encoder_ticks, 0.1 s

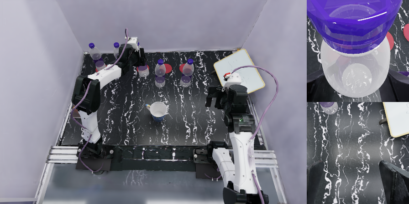R joints 1 37 51 -45 -1 2, 226 -298 248, 86 2 -51, 2 -100 0, 91. L joints -19 114 85 3 1 -13, 533 105 165, 85 -33 -42, -25 -94 23, 59. Camera -214 -38 958, 49 5 -87, 6 -100 -3
2060,2473,2624,1540,2037,2065,91,1831,3343,3013,2084,2065,1895,59

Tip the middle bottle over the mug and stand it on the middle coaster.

2060,2473,2624,1540,2037,2065,91,1834,3409,3066,2185,2030,1965,19
